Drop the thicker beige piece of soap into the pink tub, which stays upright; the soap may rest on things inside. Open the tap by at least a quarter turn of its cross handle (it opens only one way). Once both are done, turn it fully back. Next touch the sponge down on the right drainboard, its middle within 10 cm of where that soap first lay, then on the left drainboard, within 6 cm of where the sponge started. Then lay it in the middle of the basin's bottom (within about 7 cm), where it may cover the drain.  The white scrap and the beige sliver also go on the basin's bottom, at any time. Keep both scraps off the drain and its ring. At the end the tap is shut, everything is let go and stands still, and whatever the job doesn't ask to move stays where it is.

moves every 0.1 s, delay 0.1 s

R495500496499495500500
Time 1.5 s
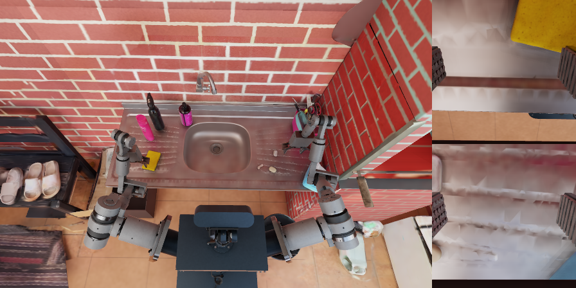C562 R609799396498600502600502499081e620770347 L398800375500600499600500501081e394778339

R492498493499490500500 L502502500
R481498486499478500490 L502502499
R472498478498468499490
R466499473498462499482
R463500471499457499490
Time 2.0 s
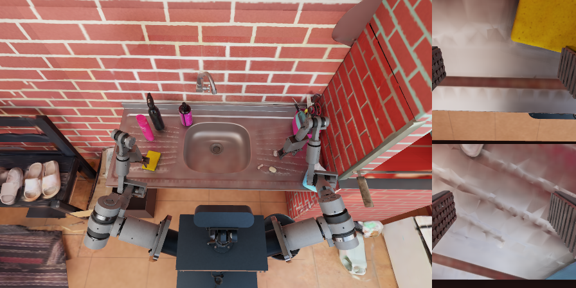C562 R598799389498600499592502539069e620770346 L398800375500600499600500501081e394778339

R466501473501461499487e504498500
R468502476502465499493e506497501
R481502484501476498493
R490501491500486499500
R496500495500494500500
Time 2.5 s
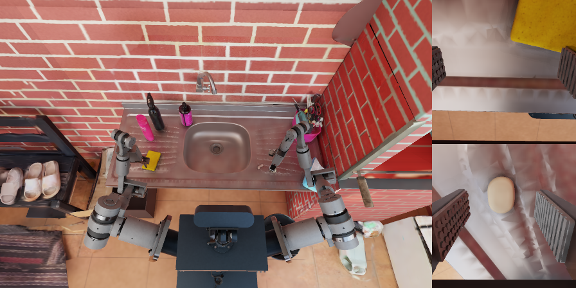C562 R581800376499600500553501585053e619771346 L398800375500600499600500501081e394778339

hold
R503499500e506496502
R503499501e506496502
R503499501
hold
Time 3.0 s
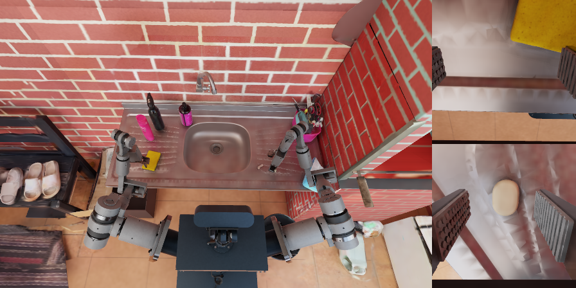C562 R580800376498600500548501588052e620770346 L398800375500600499600500501081e394778339

hold
hold
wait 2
R501505500
R502511500
R504517499
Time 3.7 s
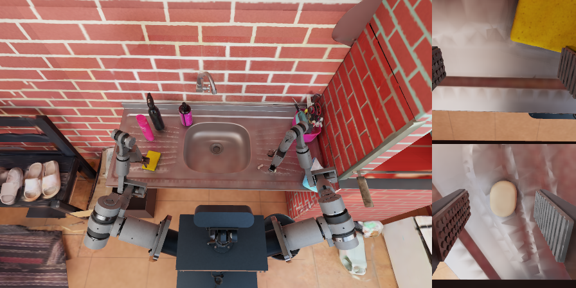C562 R580801376498600500548500588052e621770346 L398800375500600499600500501081e394778339

R505521499500501500500
R503517499e513503492
R502512498e512499497
R502508499
R501506500
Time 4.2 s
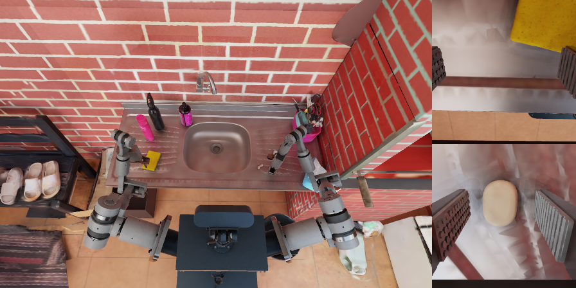C562 R582809376498600501549500587052e626773341 L398800375500600499600500501081e394778339

R500503500500500500495
R500501499500500500495
R500500500500500500491
R500500500500500500491
R500500500500500500491
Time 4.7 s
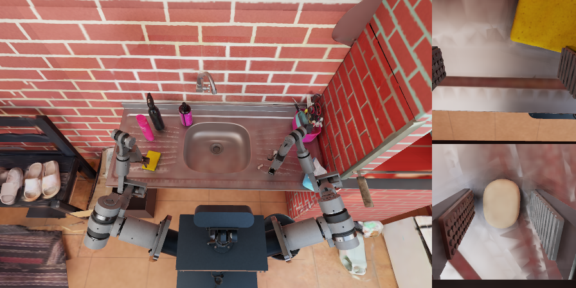C562 R582810376498600500549501587043e626773340 L398800375500600499600500501081e394778339

R500500500500500500491
R500500500500500500491
R500500500500500500491
R500500500500500500491
R500500500500500500491
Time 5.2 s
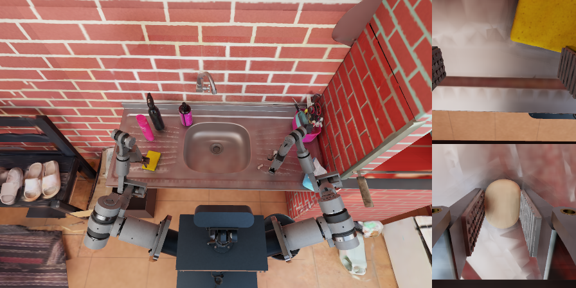C562 R582810376498600500549501587028e626773340 L398800375500600499600500501081e394778339

R500500500500500500495
R500500500500500500495
R500500500500500500495
R500500500500500500506
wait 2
R500493502499503498500
R500485505499507497500
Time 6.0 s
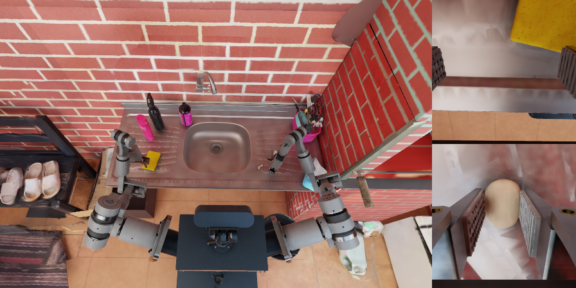C562 R582810376499600500550501587028e625772342 L398800375500600499600500501081e394778339

R500468511499514495500
R501455517499520493500
R504448529500523492500
R508445537501525492500e486448542
R514453544504523492500e497448535
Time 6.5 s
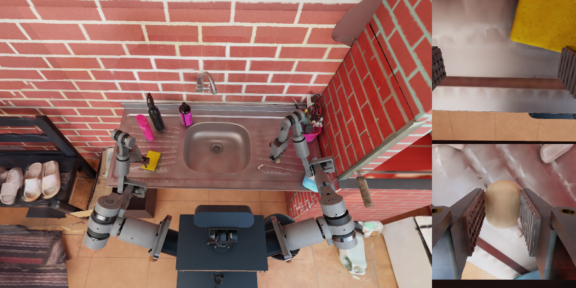C562 R584793383510599495573496568028e616761355 L398800375500600499600500501081e394778339

R521460551505521492500
R525469553506519493500
R528476555507517494500
R528478556507516494500
R529479554507516494500
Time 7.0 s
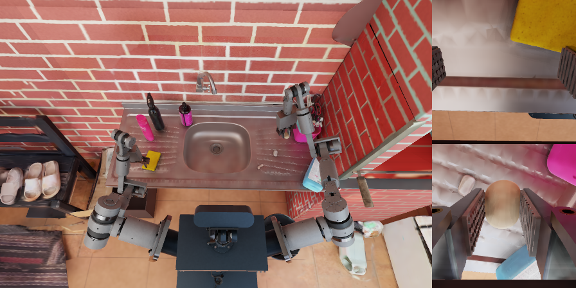C562 R596774410522598498592480534028e616737369 L398800375500600499600500501081e394778339

R534480551507517494500
R538481546506518493500
R549489522504519493500
R557496499501519493500
R555505490499516494500
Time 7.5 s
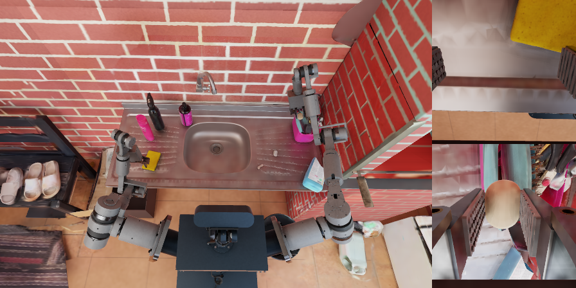C562 R616764434535594501594465499028e614718374 L398800375500600499600500501081e394778339

R546510486499512496500
R534517488499508497500
R525522492500504499500
R516521495
R512517497
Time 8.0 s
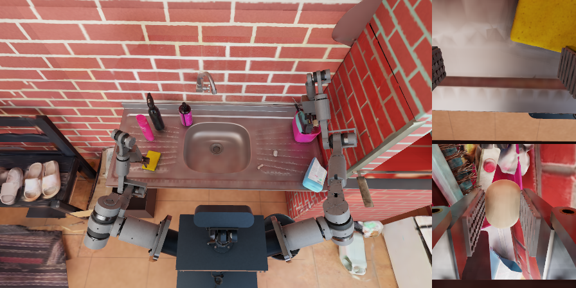C562 R639772428541591491589459481028e626723371 L398800375500600499600500501081e394778339

R506509498499500499518
R502502499500500499518
R500500500500500500515
R500500500500500500505
hold
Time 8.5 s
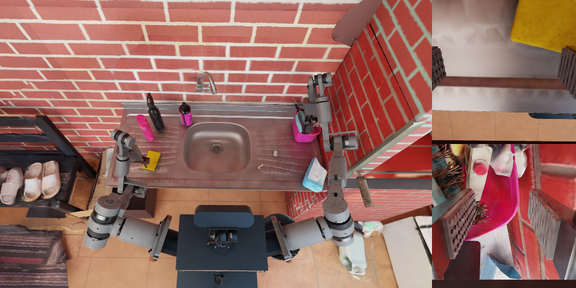C562 R642775428541591491589458481043e628725370 L398800375500600499600500501081e394778339

hold
hold
hold
hold
hold
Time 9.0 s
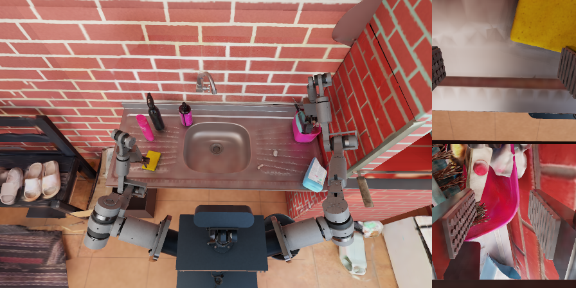C562 R642775428541591492589458481043e628725370 L398800375500600499600500501081e394778339

hold
hold
R497494501
R493487502
R481476506500501501500
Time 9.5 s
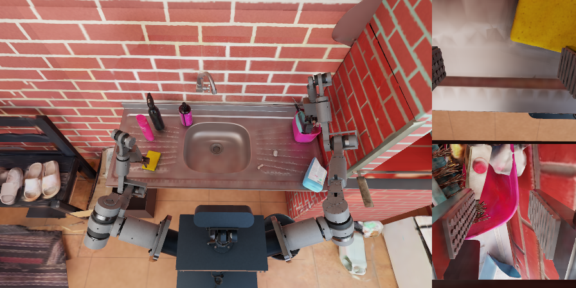C562 R641774428541591491589458481043e626724371 L398800375500600499600500501081e394778339

R470468508501501501500
R452478510503504503500
R439493511505507505500
R434502504505508507500
R433508496505509507500
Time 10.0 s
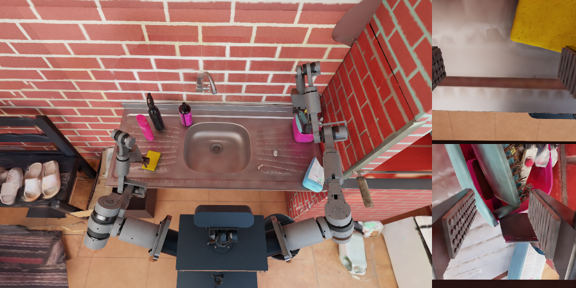C562 R618765432535593492589464471043e612716375 L398800375500600499600500501081e394778339

R442517480504510507500
R450525466504511508500
R460530459504511508500
R466533454503510507500
R467534453503510507500
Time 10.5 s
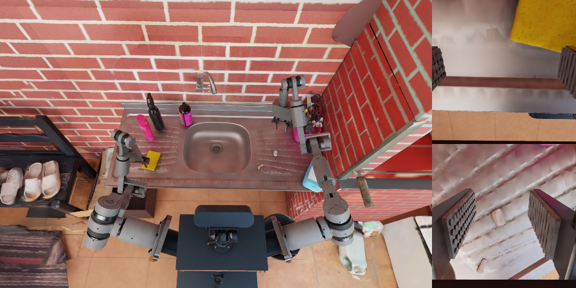C562 R593774420522597494585478451043e603733372 L398800375500600499600500501081e394778339

R467534453503511508500
R467534452504511508496
R466533452504511507500
R468530456503510507500
R471528459502508507500
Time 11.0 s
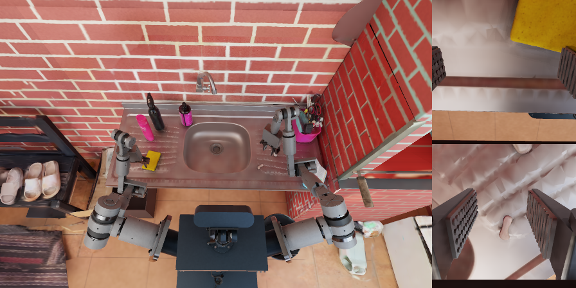C562 R574791394507600498574494433040e596762355 L398800375500600499600500501081e394778339

R481519472501506504500
R488511483500503503500
R494504493
R499501498e504501500
Re505499502
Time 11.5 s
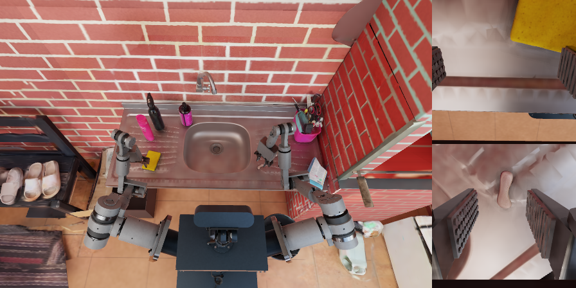C562 R565799381499600500567501426039e589773343 L398800375500600499600500501081e394778339

hold
hold
hold
R500506500
R500512500
R500519499500501499500
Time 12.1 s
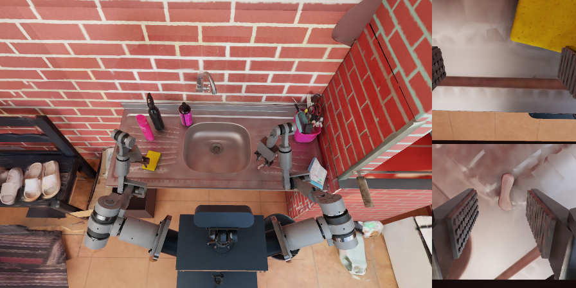C562 R565801382499600501567501425039e591774343 L398800375500600499600500501081e394778339

R500523498
R501518498e515507494
R501513499e517503498
R502509499
R501507499
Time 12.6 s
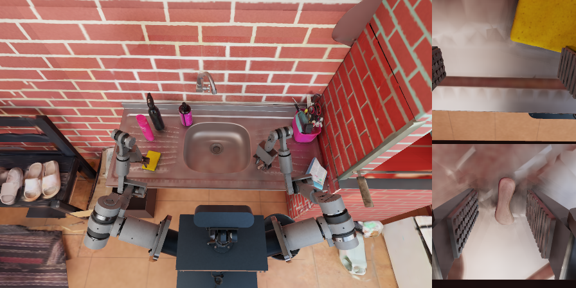C562 R565810382500600501566501425039e595777339 L398800375500600499600500501081e394778339

R500503500
hold
R500501500500500500495
R500500500500500500495
R500500500500501500495e505499502
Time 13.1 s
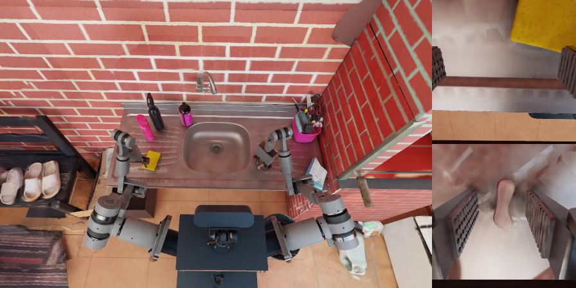C562 R565811382500600501566501425038e596778338 L398800375500600499600500501081e394778339

R500500500500501500491e505499502
R501500500500500500491
R500500500500500500491
R500500500500501500491
R500500500500501500495
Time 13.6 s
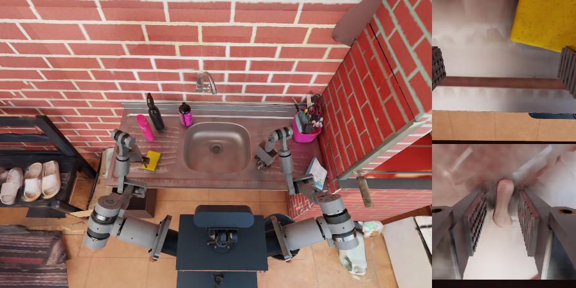C562 R566810381500600501566501425026e597778339 L398800375500600499600500501081e394778339

R500500499500501500491
R500499499500500500492
R500500500500500500495
R500500500500500500493
R500500500500500500495
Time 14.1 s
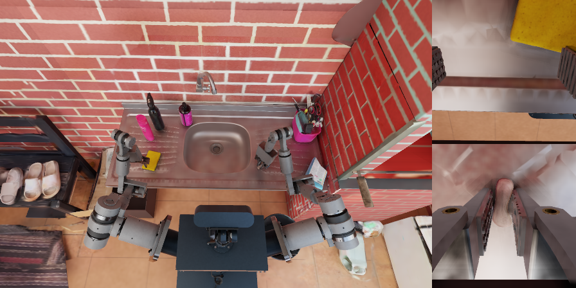C562 R565810381500600501566501425016e596778339 L398800375500600499600500501081e394778339

R500500500500500500495
R500500500500500500506
hold
hold
hold
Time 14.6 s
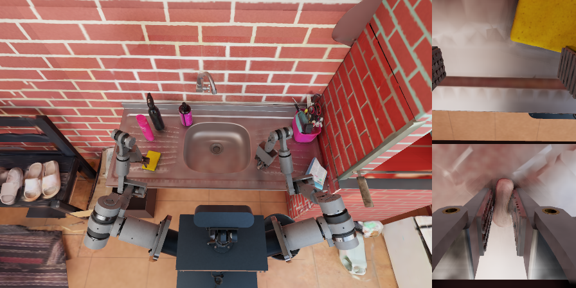C562 R565810381500600501566501425016e596778339 L398800375500600499600500501081e394778339

R499493501
R498486501
R489474510
R481465518500499500500
R467475530500498501500e480467530
R455489540500497501500e476466526
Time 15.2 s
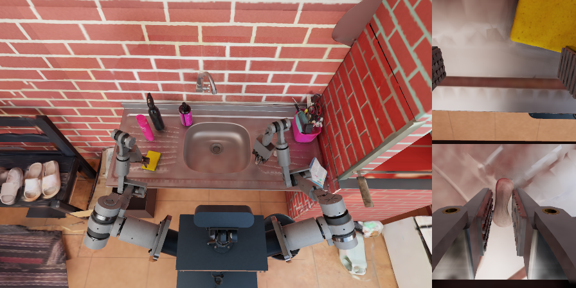C562 R559800387500600500566501425016e590769347 L398800375500600499600500501081e394778339

R453499542
R453504541500498500500
R462518531
R472532523500498500500
R485543512
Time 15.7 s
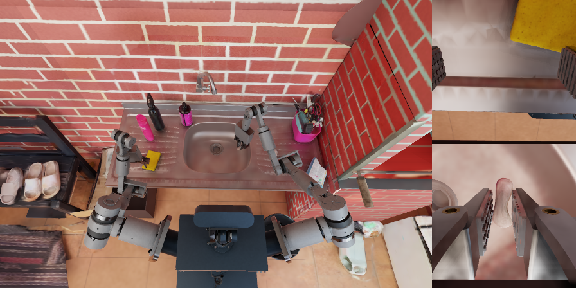C562 R536805408499600501569502428016e577755356 L398800375500600499600500501081e394778339

R493547504e504507496
R496548502e507508496
R499549501
R499538500
R499527499
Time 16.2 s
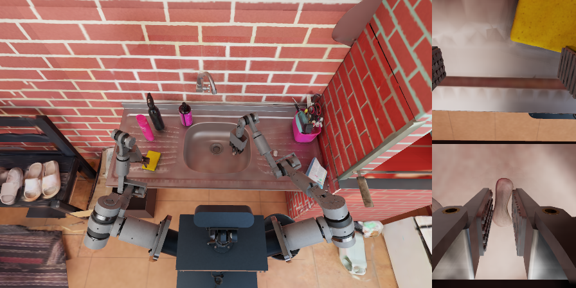C562 R533827412499600501570502428016e577758353 L398800375500600499600500501081e394778339

R500519499
R500513499e506498503
R500506500500500500515e506497504
R502501501500500499515
R500500500500500500512
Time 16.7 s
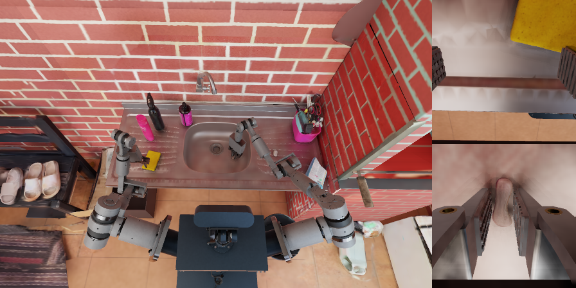C562 R532838410499600500570500429022e578759353 L398800375500600499600500501081e394778339

R500499500500500500505
hold
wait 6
R500494500500499500500
R501488500
R502473501499497500500
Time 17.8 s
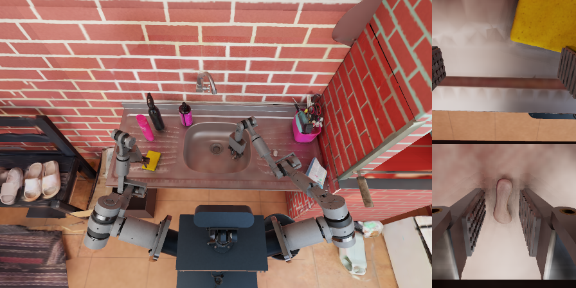C562 R532837410500600500570500429028e577759353 L398800375500600499600500501081e394778339

R503460500498494501500
R503449501499493501500
R504442502499493501500
R511443501498491501500e513475520
R520445500497490501500e518475520
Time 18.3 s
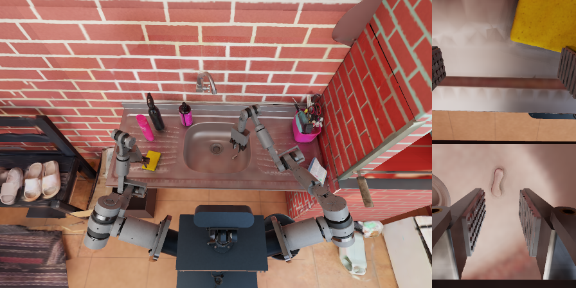C562 R535811409498600495579499438028e581751359 L398800375500600499600500501081e394778339

R539462499497489502507
R551480496497487503507
R559495494496487502509
R561502494496488502506
R561505493496488502508
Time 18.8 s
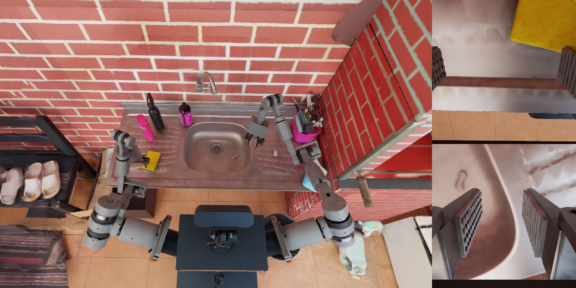C562 R558797407496599488592499460034e599747365 L398800375500600499600500501081e394778339

R561505493496488502507
R554504493497490501508
R547504494498491501506
R533503496498494501505
R521502498498497500500e510502497
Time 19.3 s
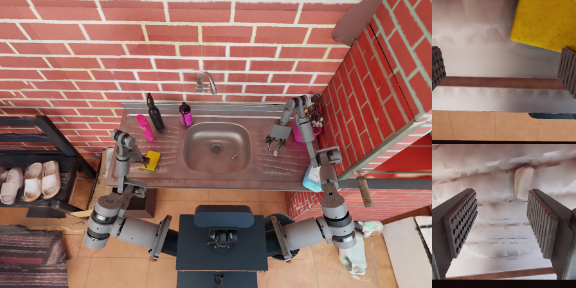C562 R585799403495598481598501479041e621750362 L398800375500600499600500501081e394778339

R509501499e501503498
R502500500
hold
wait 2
R500506498
R499512497
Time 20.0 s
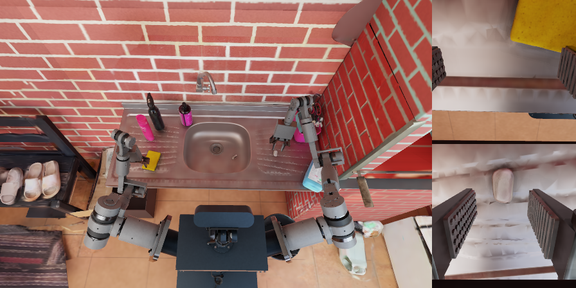C562 R589800402496598480598500482042e623750361 L398800375500600499600500501081e394778339

R499519495
R500524493500501500500
R500519494
R500513496
R500509498
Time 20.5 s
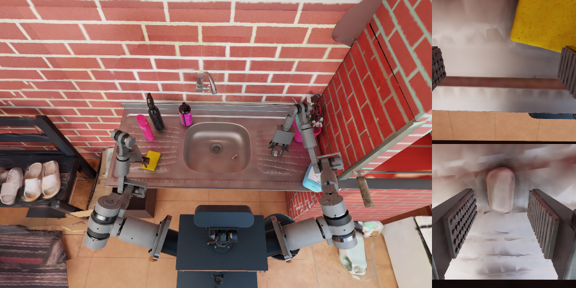C562 R589809400495598480598501481042e624756357 L398800375500600499600500501081e394778339

R500506498
R500503499
hold
R500501499500500500495
R500501499500500500495
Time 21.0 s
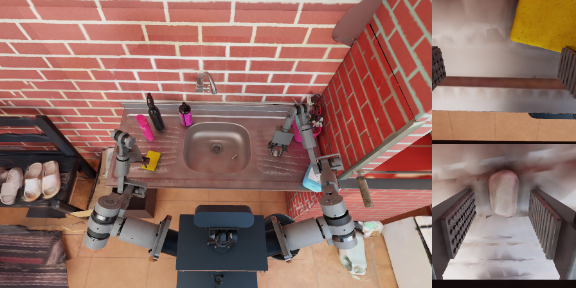C562 R588810400495598481598501480044e624757357 L398800375500600499600500501081e394778339

R500501500500500500495
R501502499499500500491
R500500500500499500491
R500501498500499500491
R501501498500499500491
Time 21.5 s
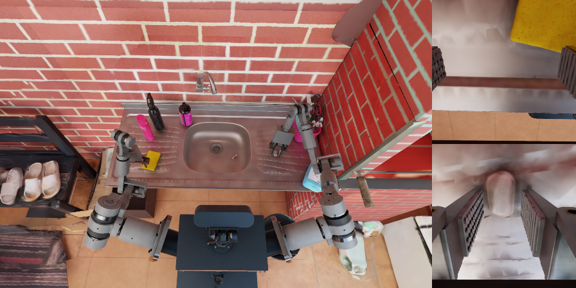C562 R589810400495598481598501479030e624757357 L398800375500600499600500501081e394778339

R501500499500499500491
R500501499499500500491
R500501499499500500491
R500498500500500500495
R500500499500500500495
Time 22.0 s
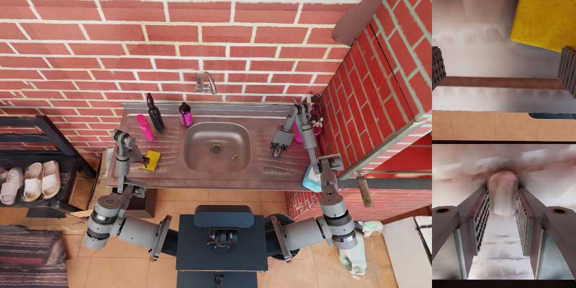C562 R589810400495598481598501480022e624757357 L398800375500600499600500501081e394778339

R500500500500500500495
R500500500500500500506
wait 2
R498493500
R496485500
R483475500502500500500
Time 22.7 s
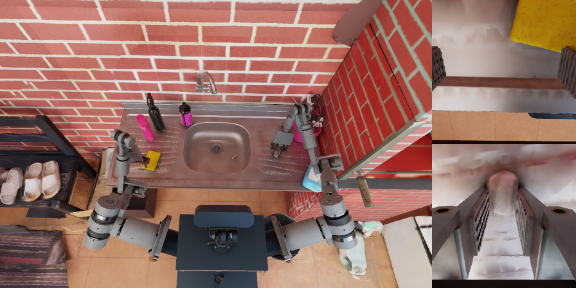C562 R589808399496598480598500480022e623756357 L398800375500600499600500501081e394778339

R471468499503499499500
R452479498503499500500
R438492498503499500500
R433497496
R433499494502499500500
